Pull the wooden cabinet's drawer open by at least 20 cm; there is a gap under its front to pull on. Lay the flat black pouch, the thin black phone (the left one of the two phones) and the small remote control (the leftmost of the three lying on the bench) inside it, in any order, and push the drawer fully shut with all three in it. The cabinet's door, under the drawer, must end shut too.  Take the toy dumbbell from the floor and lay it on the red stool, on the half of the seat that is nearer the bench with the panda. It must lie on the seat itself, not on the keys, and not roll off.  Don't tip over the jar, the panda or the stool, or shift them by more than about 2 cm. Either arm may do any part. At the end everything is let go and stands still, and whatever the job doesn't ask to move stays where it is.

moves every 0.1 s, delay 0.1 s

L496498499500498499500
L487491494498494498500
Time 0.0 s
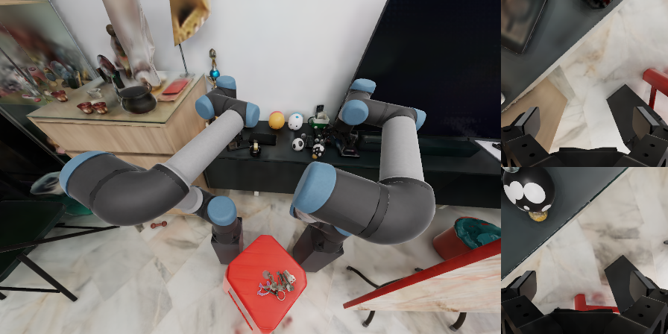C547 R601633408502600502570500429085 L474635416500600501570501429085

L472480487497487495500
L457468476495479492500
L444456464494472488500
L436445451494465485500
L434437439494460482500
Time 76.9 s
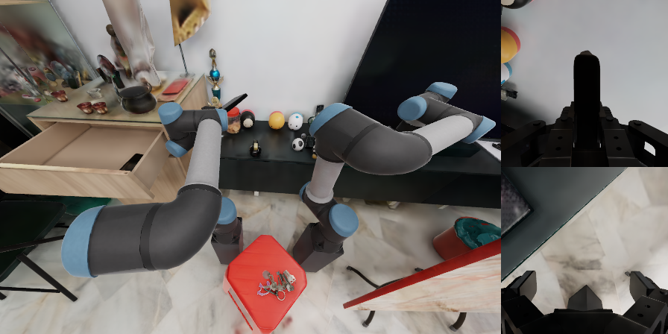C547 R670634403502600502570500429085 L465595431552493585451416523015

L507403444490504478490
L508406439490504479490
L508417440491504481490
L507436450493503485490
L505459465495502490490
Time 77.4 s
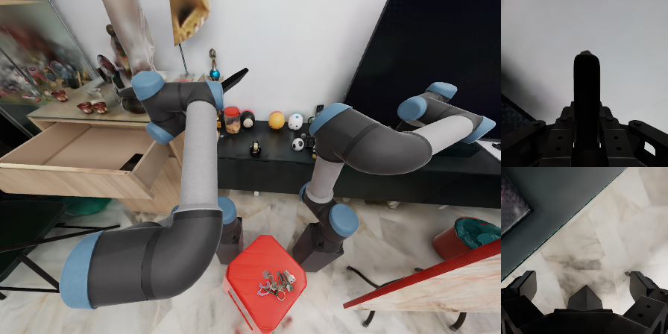C547 R670634403502600502570500429085 L468564414554489584434433534015

L503476478497502494490
L501488488498501497490
L501495494
L500498497
hold
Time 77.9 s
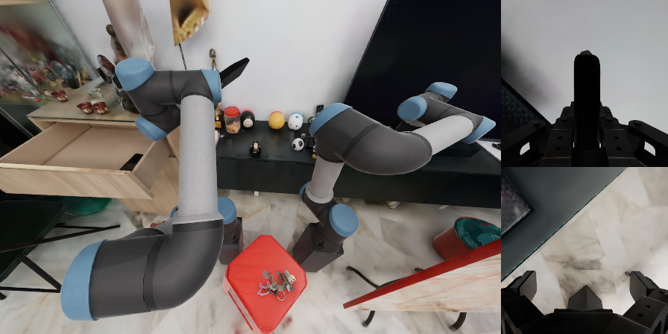C547 R670634403502600502570500429085 L469558408554489583431437537015

hold
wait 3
L497500502500499499490
L489498504499496496490
L476494507497491492490
L459490510495485487490
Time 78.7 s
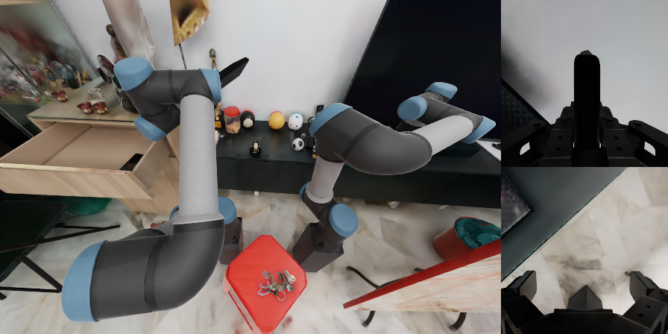C547 R670634403502600502570500429085 L468558408553489584430438536015

L441486511493478481490
L424481510492472475490
L407478506493467469490
L393475498495463464490
L382473487498459460490
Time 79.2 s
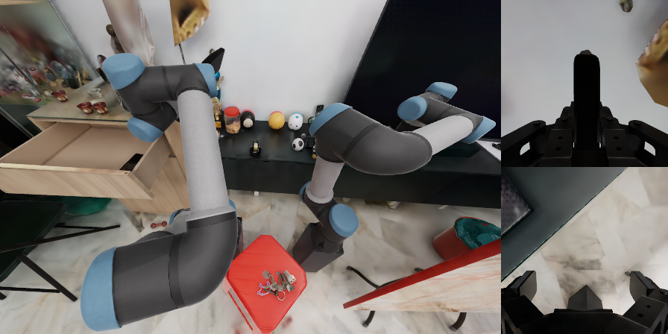C547 R670634403502600502570500429085 L447553411526486596410460519015

L374471474502457457490
L401478475503466467490
L399477464507465466490
L399477451511465465490
L393475436515461463490
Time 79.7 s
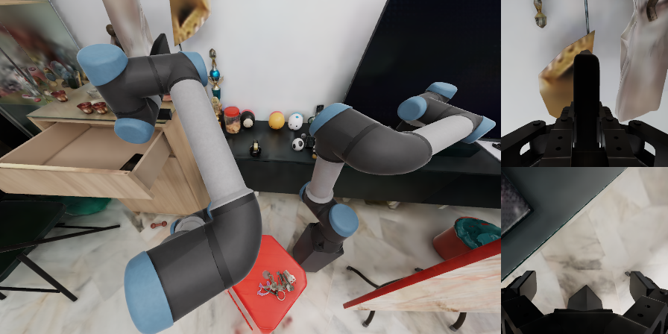C547 R670634403502600502570500429085 L414545404481482597402498480015

L391474422520459462490
L417480435517468471490
L423481428519469473490
L431482423521470475490
L435482417523470476490
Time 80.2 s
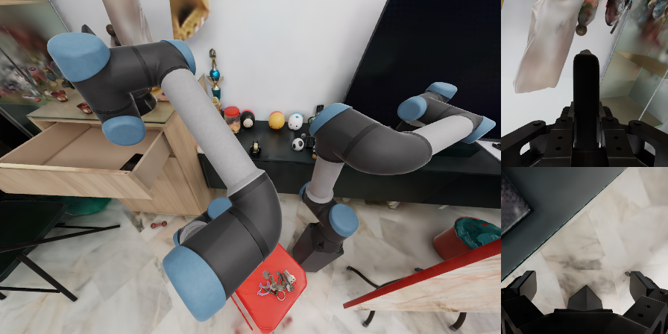C547 R670634403502600502570500429085 L386538383442480579421535450015

L441482415524470479490
L451484420523473482490
L462487431520477486490
L474491448515483490490
L483495466510489494490
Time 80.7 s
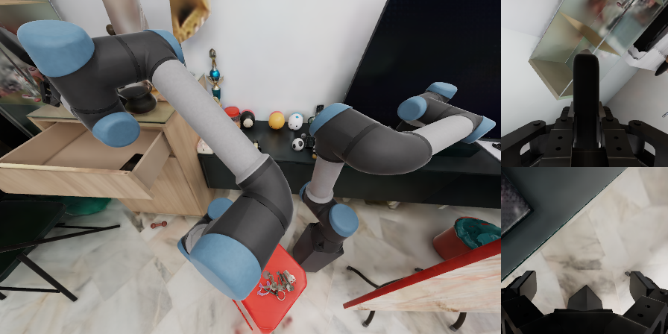C547 R670634403502600502570500429085 L371533360419478554446561443015

L490498481506494497490
L494499491503497498490
L496500496
L497500499
L498501500
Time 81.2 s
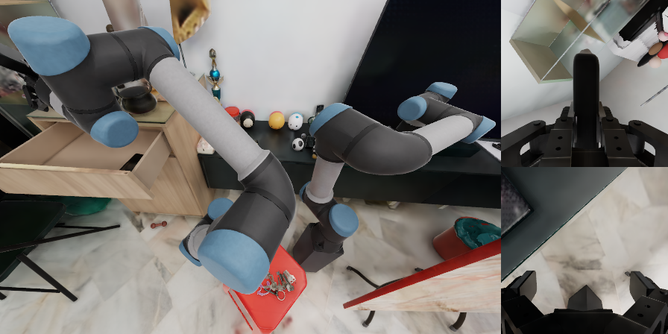C547 R670634403502600502570500429085 L369532355415478549451566443015

hold
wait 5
L497503502501500499490
L487512505503500494490
L472525511506500487490
L455543517510499479490
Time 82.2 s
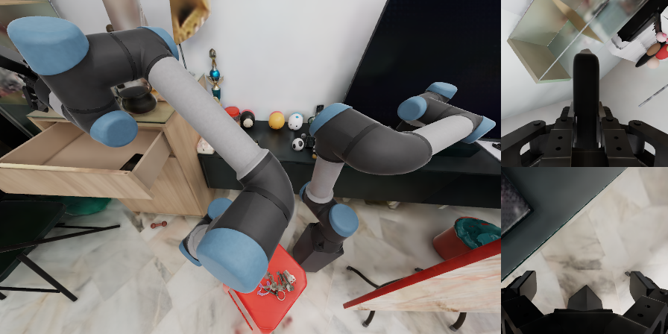C547 R670634403502600502570500429085 L367533355415479548452567444015

L439561522513498471490
L427578525517495465490
L419593526519492460490
L416606525521489457490
L436585518517490466490
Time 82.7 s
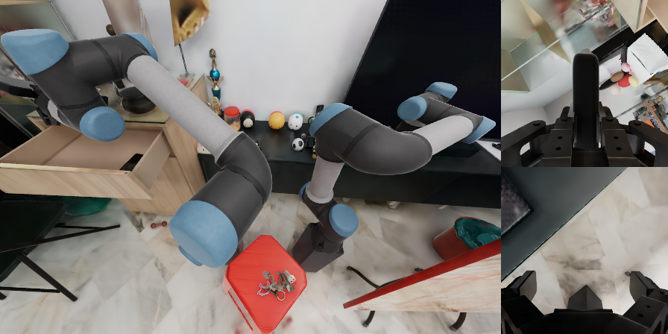C547 R670634403502600502570500429085 L346555363410503543481587455015

L438591516517488466490
L442594513517485466490
L442602511518483465490
L446604508517481466490
L453598506516481469490
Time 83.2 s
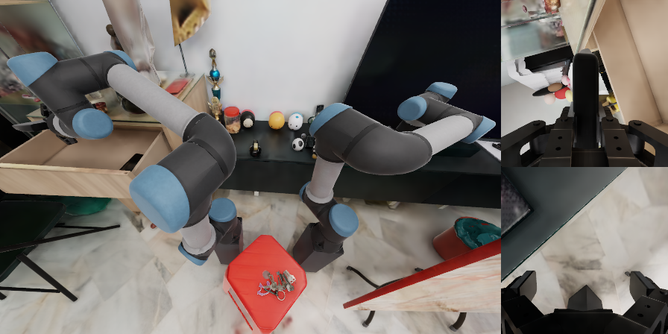C547 R670634403502600502570500429085 L330581368410527535517594470015

L463584503513483474490
L473563501509486481490
L483541499506491488490
L490523499503494493490
L495512498502497497490
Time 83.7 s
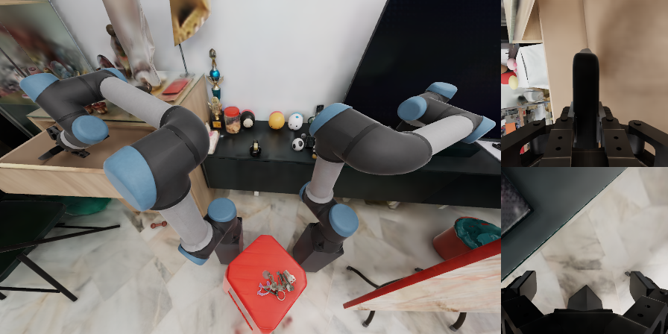C547 R670634403502600502570500429085 L319605370415546525544589486015

L497505498
L498502498
L499501498
hold
hold
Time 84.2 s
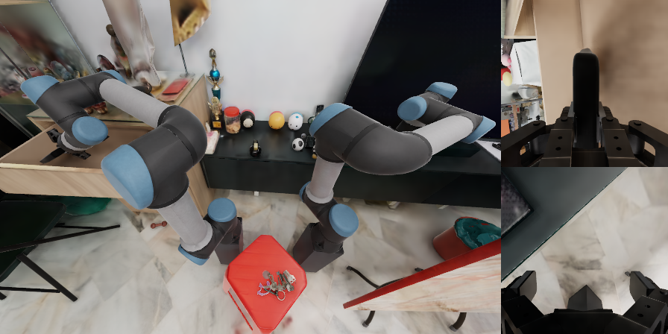C547 R670634403502600502570500429085 L318606369415547524545588488015

hold
L500503500
L500506501
L500509501
L500511501
L500509501
